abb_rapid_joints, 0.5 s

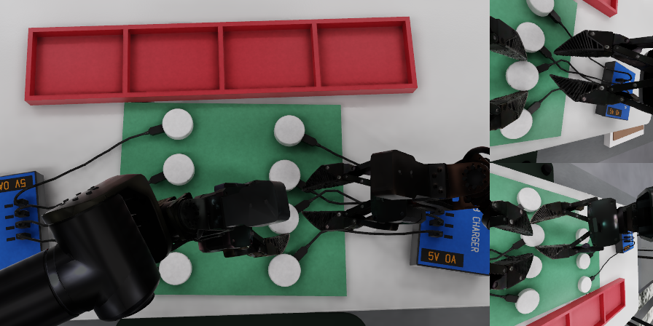R joints -40 -55 59 -102 -26 19 49, 411 -95 81, 2 72 -69, 100 -3 0, 30. L joints -44 33 -69 -108 27 52 -26, 390 -58 29, 11 -61 -79, -99 -17 -1, 48. Camera 298 4 842, 21 -1 -98, 1 -100 1
T_ROB_R: MoveAbsJ [-39.9,-54.9,58.5,-102.2,-26.4,19.0,49.3], vmax, fine, tool0;
T_ROB_R: g_MoveTo 29.7;
T_ROB_L: MoveAbsJ [-44.5,33.0,-68.6,-107.7,26.7,52.4,-25.6], vmax, fine, tool0;
T_ROB_L: g_MoveTo 48.2;

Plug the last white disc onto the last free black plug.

T_ROB_R: MoveAbsJ [-32.7,-67.0,48.9,-122.4,-45.9,36.1,24.5], vmax, fine, tool0;
T_ROB_R: g_MoveTo 31.4;
T_ROB_L: MoveAbsJ [-43.2,32.5,-68.2,-107.2,26.6,52.3,-24.6], vmax, fine, tool0;
T_ROB_L: g_MoveTo 58.9;
